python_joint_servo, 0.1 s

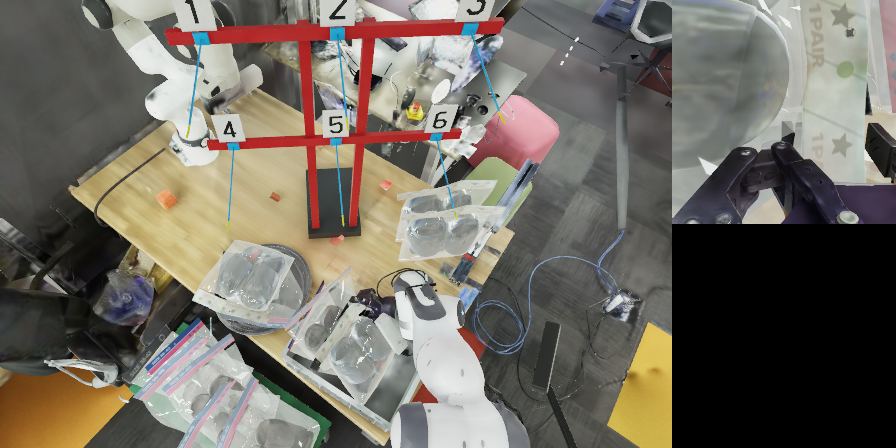R joints -24 23 7 -123 75 132 -32, 607 -32 173, 41 67 -62, 53 38 76, 57. Camera 190 140 1439, 49 -12 -86, -22 -98 1
arm.servo_j([-0.416, 0.402, 0.122, -2.141, 1.305, 2.303, -0.566])
arm.gripper.move(0.057)

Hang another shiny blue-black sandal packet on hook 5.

arm.gripper.move(0.052)
